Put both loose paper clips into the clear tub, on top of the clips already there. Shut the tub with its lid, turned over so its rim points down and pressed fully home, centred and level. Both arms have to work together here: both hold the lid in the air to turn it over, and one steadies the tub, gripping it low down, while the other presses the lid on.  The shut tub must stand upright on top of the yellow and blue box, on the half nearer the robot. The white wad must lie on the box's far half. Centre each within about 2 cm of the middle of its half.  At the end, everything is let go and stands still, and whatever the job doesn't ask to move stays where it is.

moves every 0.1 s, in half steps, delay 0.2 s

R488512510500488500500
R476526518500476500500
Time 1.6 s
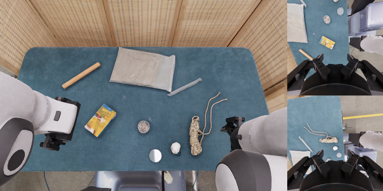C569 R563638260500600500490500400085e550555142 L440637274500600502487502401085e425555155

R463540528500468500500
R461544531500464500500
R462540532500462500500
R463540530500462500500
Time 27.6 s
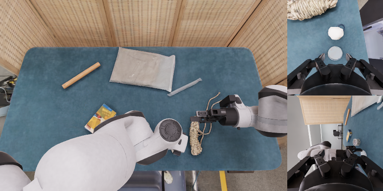C569 R549666291400500500500600500078e588571226 L520710270500600500466500406076e457561229

L501520502
L500510500
hold
L502498499500500500460
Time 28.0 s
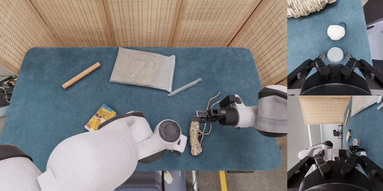C569 R549666291400500500500600500078e588571226 L520714270500600500466500406076e459563231

L501498502500500500460
L500498500500500500460
L499498498500500500460
L499500498500500500460
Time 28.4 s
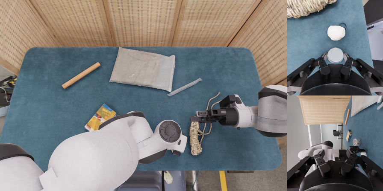C569 R549666291400499500499600500078e588571226 L520714271500600500466500406059e459563232

L500500500500500500460
L500474500499498498460
L500448500
L493432504490496486490
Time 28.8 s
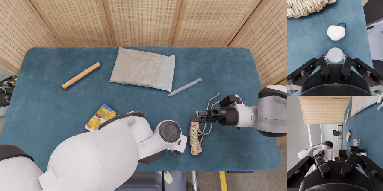C569 R549666291400499500499600500078e588571226 L520714271500600500466500406056e458563231

L488436508480492477490
L481458514474490470490
L485466511476492470490
L497470503478492467490
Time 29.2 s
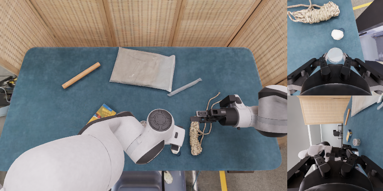C569 R549666291400499500499600500078e588571226 L519701272512599492471496404056e450557227

L494472506478490469490
L487474512478490469490
L491474513479490467490
L494472514483490463490
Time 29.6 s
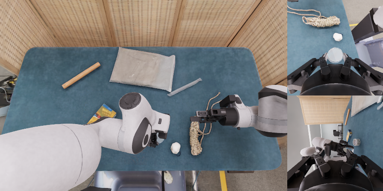C569 R549666291400499500499600500078e588571226 L516696275534591478476486404056e440556228

L491472513487490464490
R479502500 L490470516491490463490
R460504500 L490470516493490462490
R437506500 L488472516495488464490
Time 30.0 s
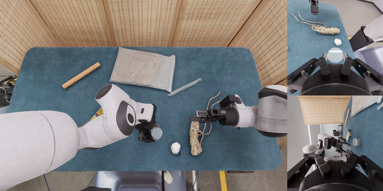C569 R549666291400499499499600499078e587571227 L514690278557577471479480404056e431557231

R433504499 L487470519499488463490
R435502499 L488468516504488463490
R435504499 L488470516505488463490
R435504499 L486472517508486464490
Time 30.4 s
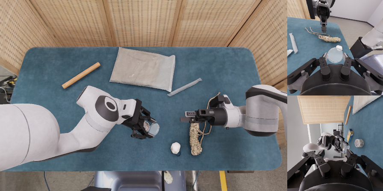C569 R537667291400499499499600499078e583569227 L511684281578558476483482403056e423558232

R435504499 L487470519508486464490
R439504500 L486470517506488465490
R446504500 L489474514505490469490
R460502500 L491484511504492478490
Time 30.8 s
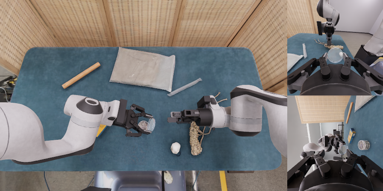C569 R523668291400499499499600499078e579568228 L508678285592536486489491401056e415560234

R468500499 L491484511505492482490
R475500499 L493482511504494480490
R475502499 L493484511502492480490
R477502499 L492490509504494484490
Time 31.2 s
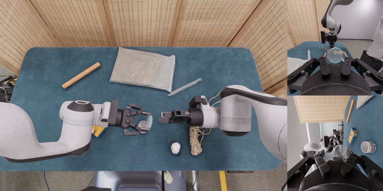C569 R515669290400499499499600499078e576567229 L506674287598521492493495400056e407563236

R487502500 L496492507504496493490
R491500498 L498490507502498491490
R492500500 L494486508502496487490
R489500499 L491486511504494484490
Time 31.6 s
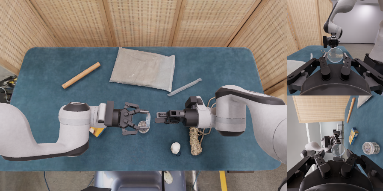C569 R511669290400499499499600499078e575567229 L505672289599512496496498400056e403566237

R487502500 L488488510504492484490
R491500498 L496490507502494487490
R496500499 L499494502502498493490
hold
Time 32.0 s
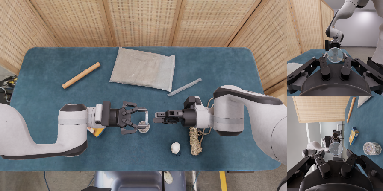C569 R510669290400499499499600499078e574567229 L503670290600501500500499400056e399569239

L499496502
hold
hold
hold
hold
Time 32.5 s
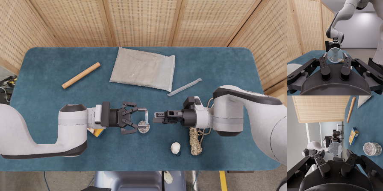C569 R509669290400499499499600499078e574567229 L503669290600500501501500400056e398570239

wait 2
R487500500
R479500500
R477500501499498498500
R484500501
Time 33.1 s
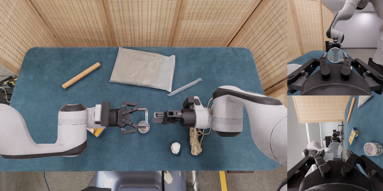C569 R508669290400499500499600499078e574567229 L503669291600500500500500400056e398570239

R488498502
R486500502
R484502501
R488500502
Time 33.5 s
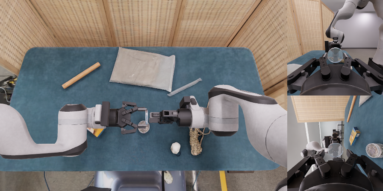C569 R504669290400500499500600499078e572566229 L503669291600500500500500400056e398570239

R496500501
hold
R502500499500500500460
R500500500500500500460
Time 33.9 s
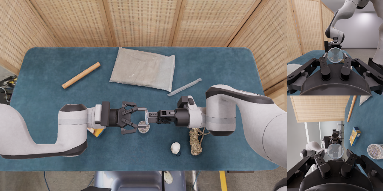C569 R503669290400500499500600499078e572566229 L503669291600500500500500400056e398570239

R500500500500500500460
R500500500500500500460
R500500500500500500460
R500500500500500500460
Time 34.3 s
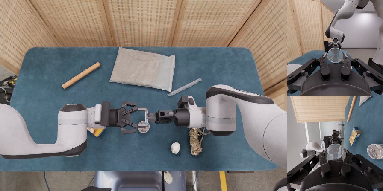C569 R503669290400500499500600499056e572566229 L503669291600500500500500400056e398570239

R500500500500500500460
hold
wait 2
L500500500500500500516
L500500500500500500516
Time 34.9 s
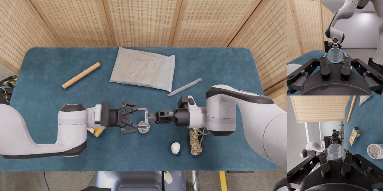C569 R503669290400500499500600499056e572566229 L503669291600500500500500400056e398570239

L500500500500500500516
L500502500498500501510
L492506500499500504500
L482508501500500506500
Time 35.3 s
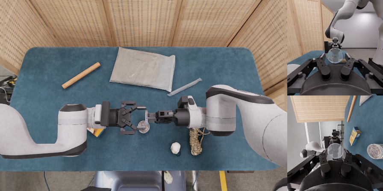C569 R503669290400500499500600499056e571566229 L503669290600499500500500400071e398570239

R498506501500500492490 L473512500500500508500
R498510499501500483490 L470514499500500508500
R494514495500498471490 L472520498499500511500
R494516494500498465490 L477524499499500511500
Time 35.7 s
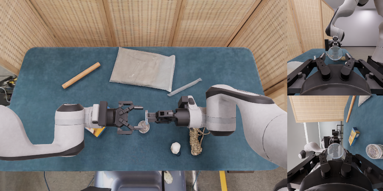C569 R503670291400504499504600500056e570565228 L499671291600504501501500400072e399568237

R495520497499500463490 L483528499499500511500
R496522495499500463490 L485532498499500511500
R496524495499500463490 L491534498499500511500
R496520495499500463490 L495534497501500510500
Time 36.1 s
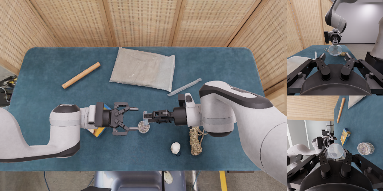C569 R502674291404529499529596500056e563558220 L494676290599512501501500400072e400567236

R494520495499498463490 L498536499501502510500
R496522495499498461490 L498536499500502508500
R497522497499500461490 L496536501500500508500
R498522494501500462490 L496536499500500508500
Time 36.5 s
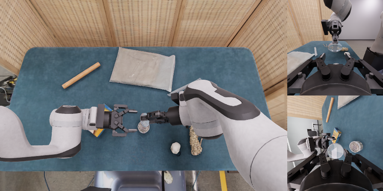C569 R501678290416554499554584500056e556554213 L493683290598520500500500400072e400568238

R498522494501500462490 L498536499499500511500
R499522496499500461490 L498534501499500511500
R498520499499500461490 L498536501501500510500
R499520498499500461490 L498536501500500508500
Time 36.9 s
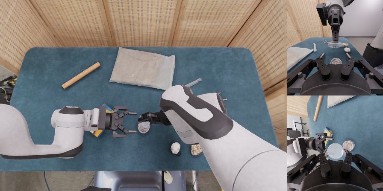C569 R501683289434575500575566501056e551552208 L492690289596527500500500400072e401570241

R501522496499500463490 L496538501500500508500
R501522496499500461490 L496536501500500508500
R499520498500500460490 L498534499498500509500
R501520502499500463490 L498532499498500509500
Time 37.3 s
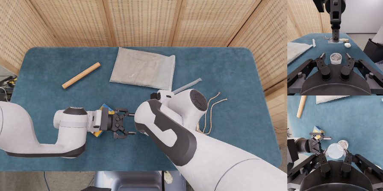C569 R500687289458591499591542500056e547551207 L491697289594533500500500400072e401572243

R502514501499500477490 L501520502
R506514505500500479490 L501516502501498504500
R503512503501500477490 L498518501501498504500
R498514499501500475490 L498520501
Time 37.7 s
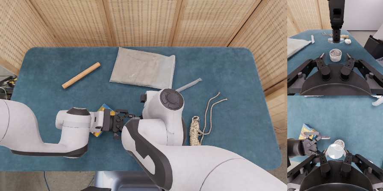C569 R500690288478598499598522501056e545552208 L491702289593538500500500400072e402574246

R496510501499500482490 L500518500499500504500
R506508505499500484490 L499518502
R504506505501500489490 L500512500
R498506501500500492490 L501510502501500502500
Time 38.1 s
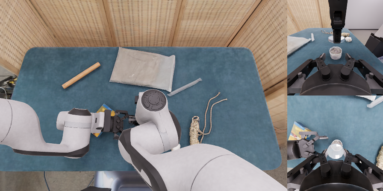C569 R500692288493600499600507501056e543553209 L490705288592540501501500400072e402575247

R500506500500500492490 L499512502
R501506504500500492490 L502508501
R499504502 L502506501
hold
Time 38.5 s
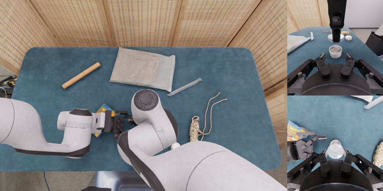C569 R500693288499600499600501501056e542554211 L490707288591542500500500400072e402575247

hold
hold
hold
R500506500 L506504500
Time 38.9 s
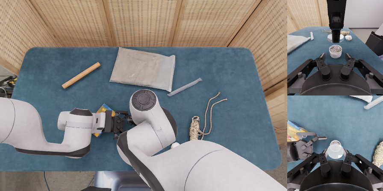C569 R500693288500600499600500501056e542554211 L490707288591542500500500400072e402576248

R500512500 L511506501
R499514502 L513508500
R499514502 L511508501
R501514502 L511506501
R500512500 L511504501
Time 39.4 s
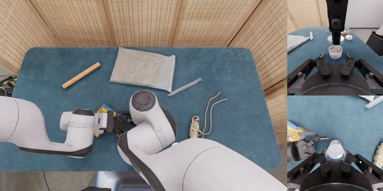C569 R500695288501600499600499501056e542555213 L492708288591542500500500400072e403577249

R500514500 L513506500
R498514501 L513506500
R498514501 L513506500
R500514500 L513504500
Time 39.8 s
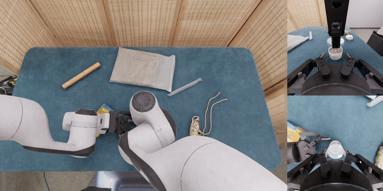C569 R500698288501600499600499501056e541556215 L494710288591542500500500400072e403579251

R501512502 L513506500
R500512500 L511506501
R498506501 L511506501
L511506501
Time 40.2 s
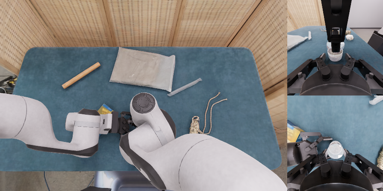C569 R500700288501600499600499501056e541557217 L497711288591542500500500400072e404580252

L508506500
L506506500
L501506502
L501508502
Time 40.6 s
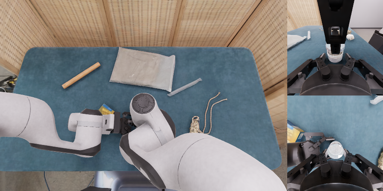C569 R500701288501600499600499501056e541557217 L499712288591542500500500400072e404582254

L501508502
L500510500
L500500500
hold
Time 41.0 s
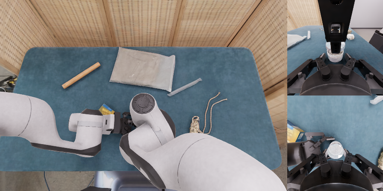C569 R500701288501600499600499501056e541557217 L499713288591541501501500400072e404583254

hold
hold
L502498499500500500460
L502496499500500500460
L500496500500500500460
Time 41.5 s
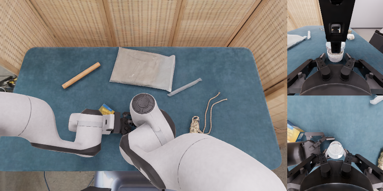C569 R500701288501600499600499501056e541557217 L499713288591541501501500400070e404583254

L498498501500500500460
L498500501500500500460
L498500501500500500460
L498500501500500500460
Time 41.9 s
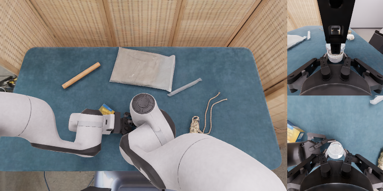C569 R500701288501600499600499501056e541557217 L499712288591541500500500400053e404582254

hold
R500508500
R502514499
R500520500
R501520502501502502490
R499516502
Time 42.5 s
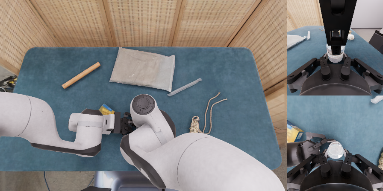C569 R500702288501600499600499501056e541557218 L499712288591541500500500400053e404582254

R501514502
R500512500
R502514499
R500512500
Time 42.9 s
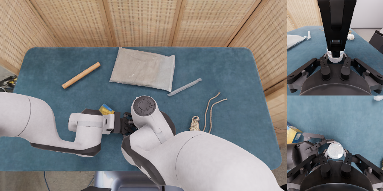C569 R500705288500600500600500500056e540559220 L499712288591541501500500400053e404582254

R502514499
R501514498
R502512499
R502514499
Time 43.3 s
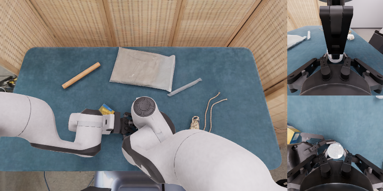C569 R500707288500600500600500500056e540559221 L499712288591541500500500400053e404582254

R502518499
R502522499
R500500500
hold
hold
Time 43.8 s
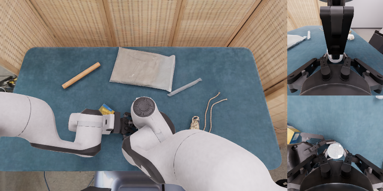C569 R500707288500600500600500500056e540559221 L499712288591541500500500400053e404582254

hold
R500500500500500500514
R500500500500500500511
R500500500500500500511
R500502500500500500506
R500476500
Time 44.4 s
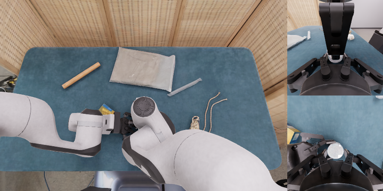C569 R500707288500600500600500500064e540559221 L499712288591541500500500400053e404582254

R500452500
R505416496 L496474499
R509404489500502500500 L491446498
R528434477500510500500 L470432499
